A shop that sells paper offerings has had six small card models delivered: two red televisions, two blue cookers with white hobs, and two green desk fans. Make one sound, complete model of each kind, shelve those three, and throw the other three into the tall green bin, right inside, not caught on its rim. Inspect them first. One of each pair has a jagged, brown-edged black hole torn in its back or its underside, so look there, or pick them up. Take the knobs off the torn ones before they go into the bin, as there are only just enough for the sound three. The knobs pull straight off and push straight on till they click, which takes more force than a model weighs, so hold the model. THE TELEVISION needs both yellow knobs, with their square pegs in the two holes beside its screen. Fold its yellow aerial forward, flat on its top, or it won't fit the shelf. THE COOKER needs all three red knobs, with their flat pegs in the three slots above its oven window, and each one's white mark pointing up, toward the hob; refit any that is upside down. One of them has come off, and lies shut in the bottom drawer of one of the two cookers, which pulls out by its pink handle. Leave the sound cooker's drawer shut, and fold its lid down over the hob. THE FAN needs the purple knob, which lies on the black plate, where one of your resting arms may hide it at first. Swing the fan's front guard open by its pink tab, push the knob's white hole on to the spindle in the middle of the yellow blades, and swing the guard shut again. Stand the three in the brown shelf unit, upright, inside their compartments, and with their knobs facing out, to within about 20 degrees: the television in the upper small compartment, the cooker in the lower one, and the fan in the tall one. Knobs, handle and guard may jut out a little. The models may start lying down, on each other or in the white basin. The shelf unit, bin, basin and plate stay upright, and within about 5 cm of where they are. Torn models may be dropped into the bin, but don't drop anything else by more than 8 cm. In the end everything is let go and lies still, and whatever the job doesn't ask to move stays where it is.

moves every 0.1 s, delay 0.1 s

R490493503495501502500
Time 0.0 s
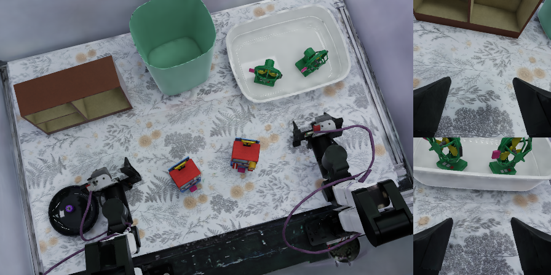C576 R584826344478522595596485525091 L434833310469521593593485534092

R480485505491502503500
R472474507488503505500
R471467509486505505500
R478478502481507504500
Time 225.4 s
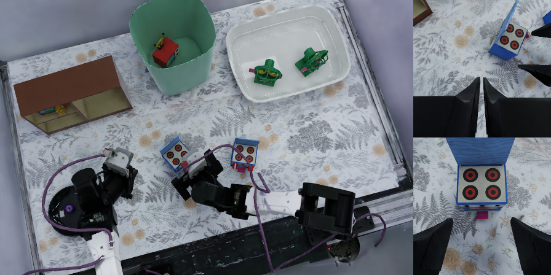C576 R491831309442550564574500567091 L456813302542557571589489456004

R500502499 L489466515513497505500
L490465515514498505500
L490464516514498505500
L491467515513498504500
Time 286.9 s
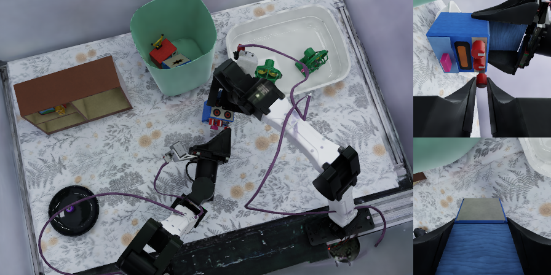C576 R520804351474588540594532489072 L520804328517498598531405493014

L500502505
L499502506
R499500498 L500501508
R498500497 L500501510
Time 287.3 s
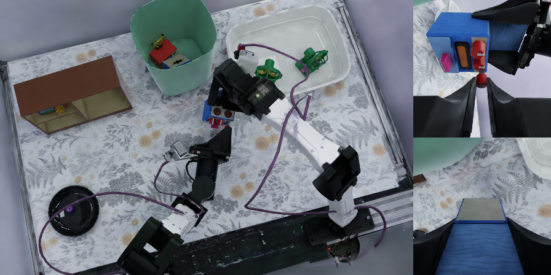C576 R520804352475588541594532489072 L521804329517498598531405493014

R499501497 L500501511
R498501495 L500502509
R498501493497499501490 L499502510
R497502492497498501490 L499501511
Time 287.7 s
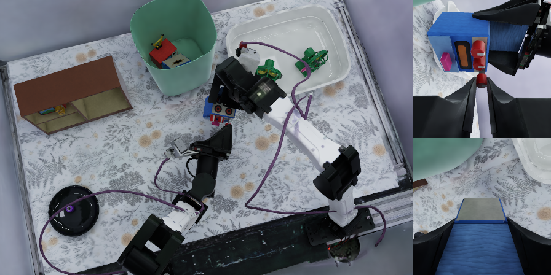C576 R521804354475587543594533488072 L521804330518498598531405492014

R497502491496498501490 L499501513
R496503489496498500490 L500501514
R496503486495498500490 L500502515
R495504484494497500490 L500500500500500500490
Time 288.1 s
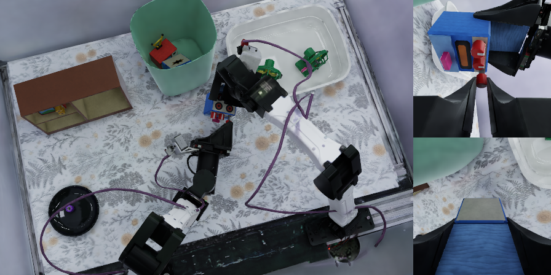C576 R522803356476586546594533488072 L522804332518497598531405492014

R494504482493497501490 L500500500
R493504480493496501490
R493504480493496501490
R493505480492496501490 L496502489499499501490
R493505479492496501490 L494503481
R493504480493496501490 L492504475498498502490
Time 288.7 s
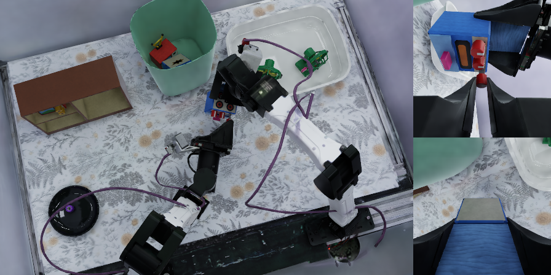C576 R522803355475586545594533488072 L522804332518497598531405492014

R494504483494497500490 L492503473498498502490
R498501494 L493501479499498502490
R502500503 L494501482
R503499508502503500490 L495501484
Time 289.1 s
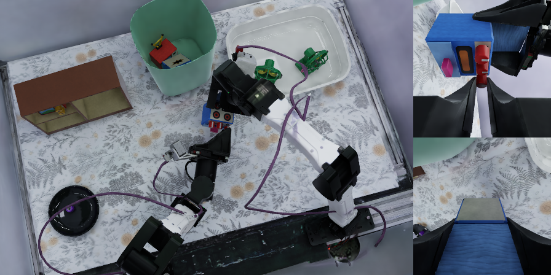C576 R519805349473589537594533490072 L521805328518498598531405493014

R503498510504503500490 L495501482
R502497510504503500490 L495501485499498502490
R501497509504502500490 L495501488499498502490
R501497509504502500490 L496500491
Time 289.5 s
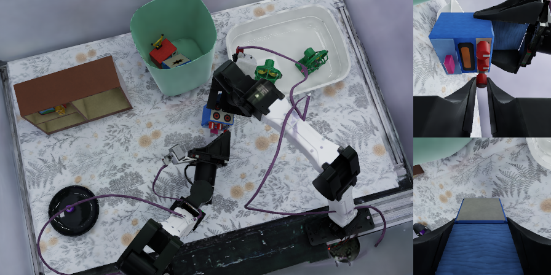C576 R519805348473589536594533489072 L520805326518498598531405493014

R500497508504501500490 L496499491
R499497506503501500490 L497499494
R499498504 L497499496
R500498502 L499500500
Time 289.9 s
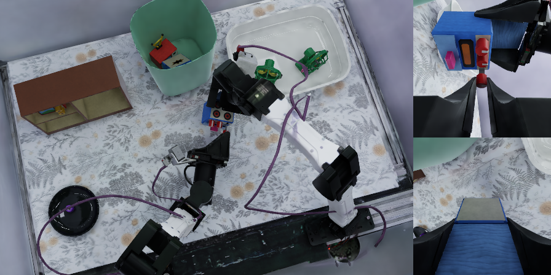C576 R520805350474588539594532489072 L519804325517498598531405493014

L500502502
L501502502
L501502501
L501502501
L501502501
L501501501
L501502501
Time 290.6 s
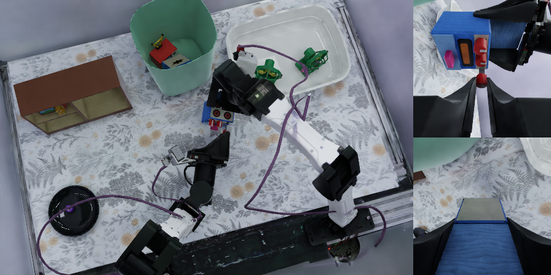C576 R519804350474588540594532489072 L519804325517498598531405493014

L501501501
hold
hold
hold
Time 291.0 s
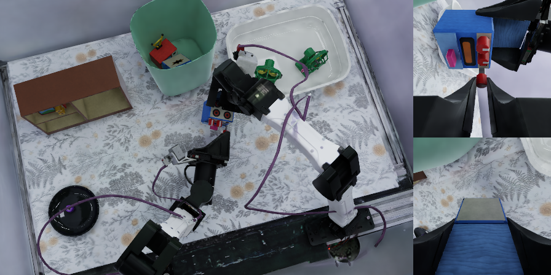C576 R519804351474588540594533489072 L519805326517499598532406494014

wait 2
L500498500
L501498500
L501498501
L501498502
L500498503
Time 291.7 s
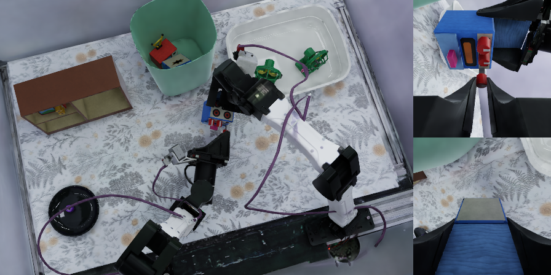C576 R519804351474588540594533489072 L519805326517499599533406494014

L501499504
L501501504
L500503504
L499505504
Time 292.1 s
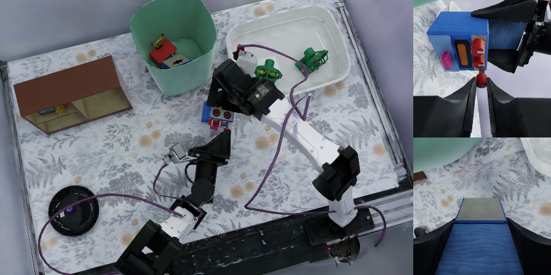C576 R519804351474588540594533489072 L520803327517498599532406493014

L499506504
L499507504
L499507505
L498508505
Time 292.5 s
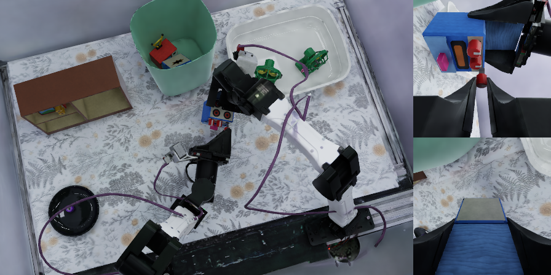C576 R519804351474588540594533489072 L520802327517497599532405492014

L498509505
L498510506
L497511507
L497511509
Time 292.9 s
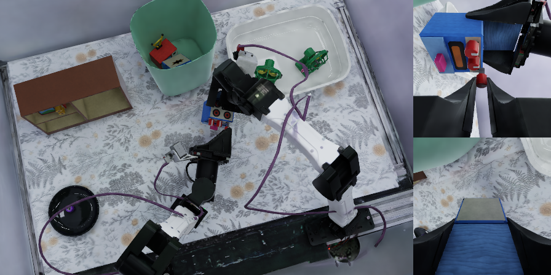C576 R519804351474588540594533489072 L521802327517497599532405492014

L497510511
L498511513
R499502498 L497511515
R498502496 L496511514
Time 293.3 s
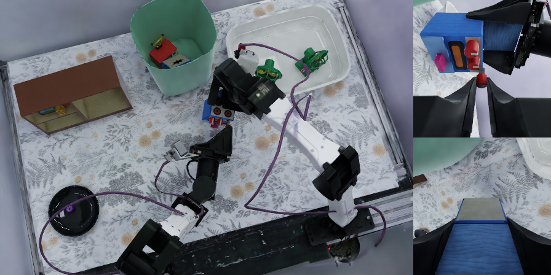C576 R520804352475588541594533488072 L521802329517497598532405492014

R498502495 L496511514
R498502493498498500490 L496510515
R498502492497498500490 L496510517
R497503491497498500490 L496510518
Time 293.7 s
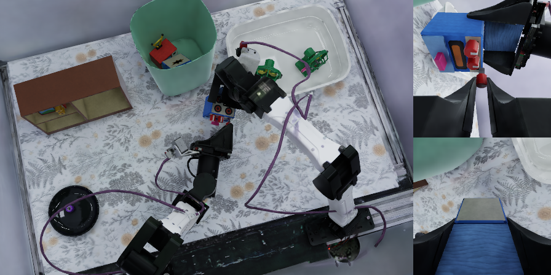C576 R521803354476587544594533487072 L522802330517497598532406492014

R497503488496497501490 L500500500500500500490
R496504486495497501490 L500500500
R495504484494496501490
R495504484494496501490
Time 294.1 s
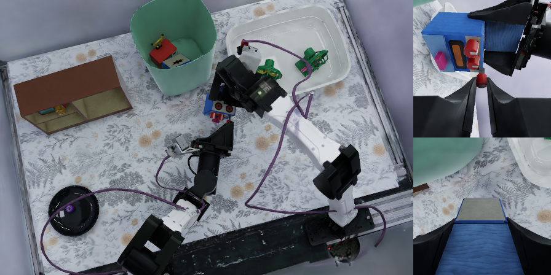C576 R522803355476586545594533487072 L522802332517497598532406492014

R495503485495496501490
R495503485495496501490
R495503485495497501490 L498503493
R495503485495497501490 L495505487
R495503485495497501490 L493507481499501500490
R495503488496497501490 L491509478
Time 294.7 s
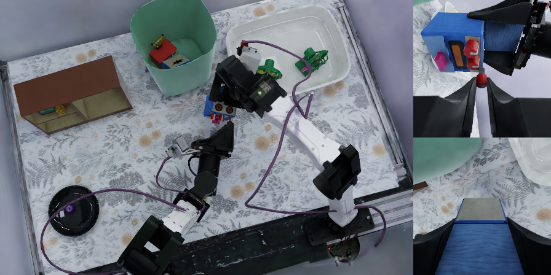C576 R521804354476587543594532487072 L522802330518497598532406492014

R497501494 L492509483
L493509486
R504500505 L494510487
R505500507502503499490 L494510486
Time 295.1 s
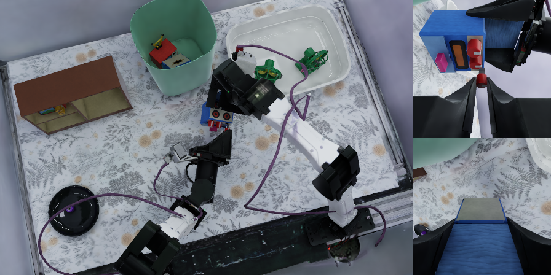C576 R518805349472589537594534490072 L520803326518498598532406492014

R506499509503503498490 L493508486499500499490
R506497511504503499490 L494503489
R506497511504503499490 L496499493
R504497510504503499490 L497498497
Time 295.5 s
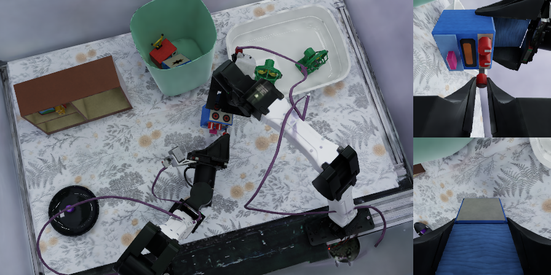C576 R518805348472589536594533490072 L519806324518500598534406494014

R503497508504502499490 L497500499
R502497507503501500490 L498500500
R500497506
R499497504
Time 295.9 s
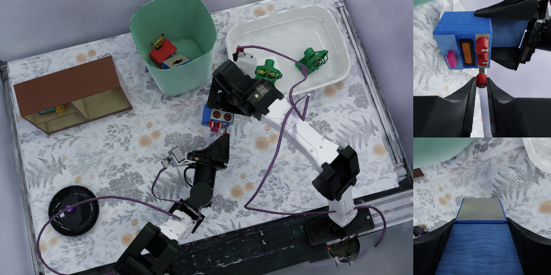C576 R519805349474589538594532489072 L519805324518500598533406494014

R499497504
R499497503
R500498502
R500498502
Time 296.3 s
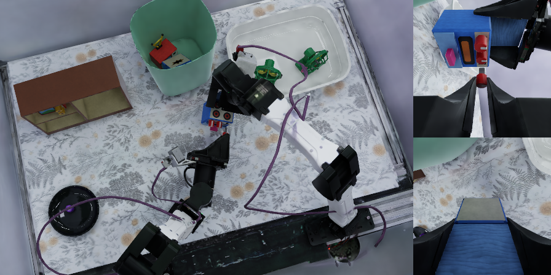C576 R519805350474588539594533489072 L519805324518499598533406493014

L499502500
L498504500
L498506500
L498506500
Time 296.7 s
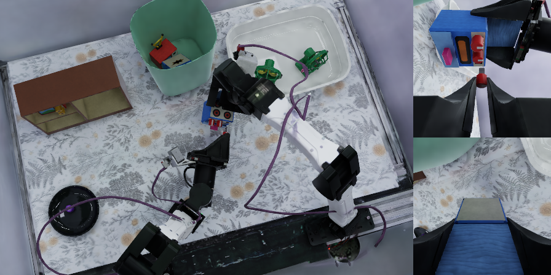C576 R519805351474588539594533489072 L519803324518497598531405492014

L498506500
L499506500
L499505500
L500504500
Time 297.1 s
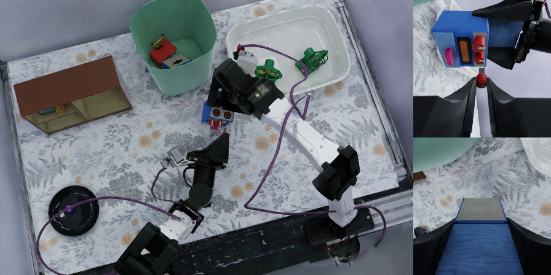C576 R519805351474588539594533489072 L519804324517498598531405492014

L500504500
L500502500
hold
hold
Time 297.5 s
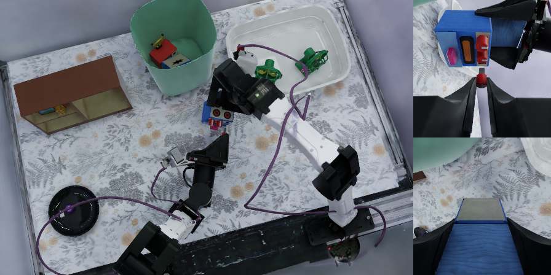C576 R519805351474588539594533489072 L519805324518498598531405493014

hold
L500502497500500501490
L501503493499499502490
L501502493
L501499495
L502496497
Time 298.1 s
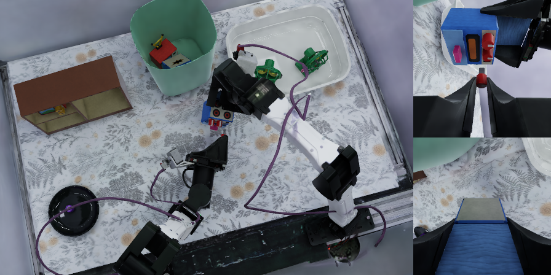C576 R519804351473588539594533489072 L518807323518500598532406494014

L502496497
L502496497
L502496500
L502496503
L502496505
L502495508
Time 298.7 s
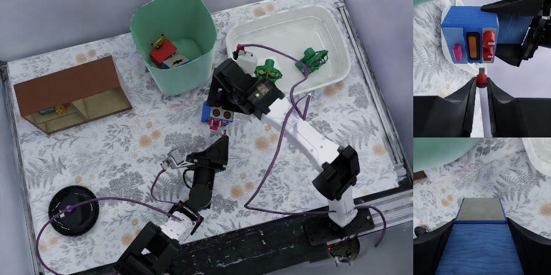C576 R519804351473588539594533489072 L519807323518500598532406494014

L504495510
L504494511
L503495510
L502497508
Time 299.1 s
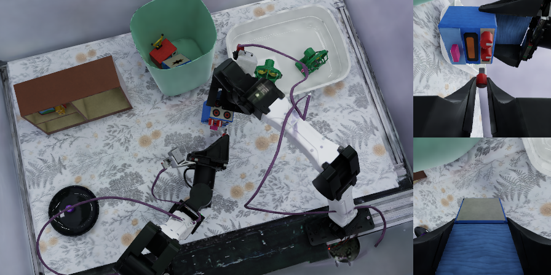C576 R519804351473588539594533489072 L519806324518500598532406494014

L501499507
L501499507
L501498507
L500498507
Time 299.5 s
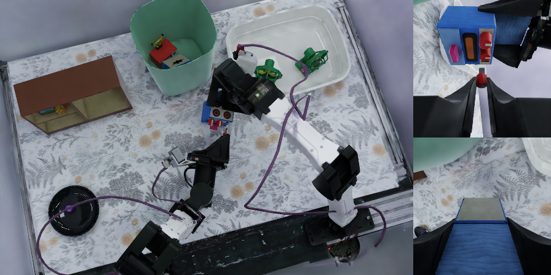C576 R519804351473588539594533489072 L519806324518500598532406494014

L499498505
L499499502
hold
hold
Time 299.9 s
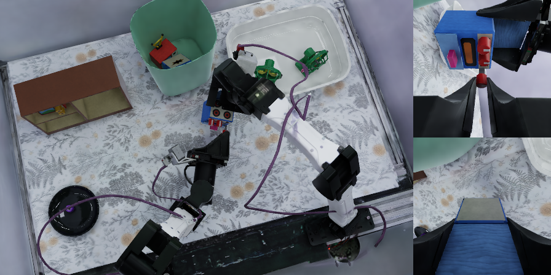C576 R519804351473588539594533489072 L519805326517500599533406494014

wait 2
L501500500
L501500501
L501499502
L501499503
L501498504
L501498504
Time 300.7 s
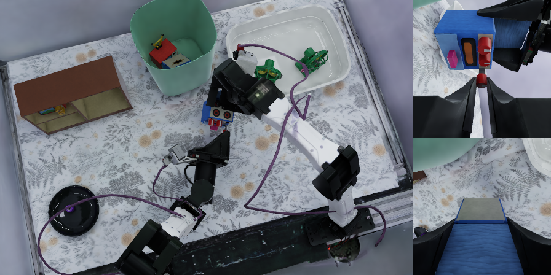C576 R519804351473588539594533489072 L520805326517500599533406494014

L500499504
L500500503
L500500503
L501501503
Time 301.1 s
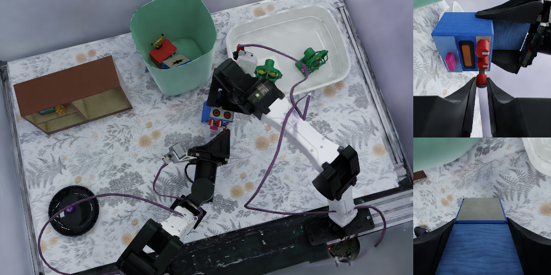C576 R519804351473588539594533489072 L520805327516500599533406494014

L501500503
L501499504
L501499504
L501499505
